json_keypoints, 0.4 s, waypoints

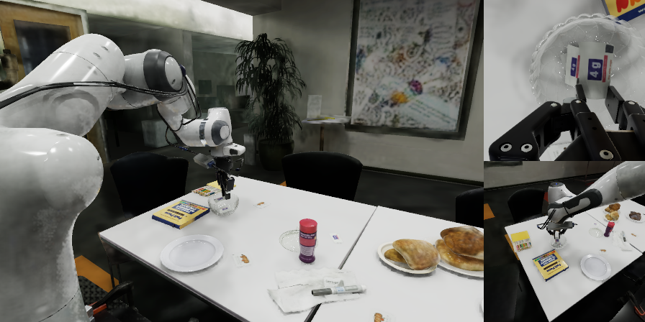R 714 202 68, 0 -5 -100, 49 87 -4, 29. Camera -108 -440 509, 79 54 -28, 56 -83 -3
{"arm": {"points": [714.7, 207.7, 187.8, 702.4, 180.8, 69.0, 726.3, 223.2, 66.9]}}

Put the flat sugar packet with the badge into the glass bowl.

{"arm": {"points": [721.7, 210.7, 167.7, 709.2, 189.8, 48.7, 728.1, 223.4, 47.0]}}
